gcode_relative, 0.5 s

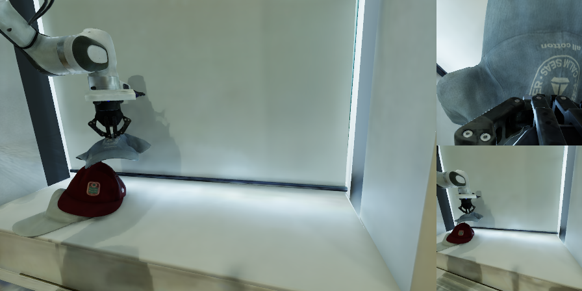R 640 112 219, 1 3 -100, -71 71 1, 8. Camera 56 -438 356, 93 29 -22, 28 -96 -6

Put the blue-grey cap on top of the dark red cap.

G91 G1 X20.2 Y56.0 Z-0.6 A-0.2 B0.1 C-7.1 S0.0
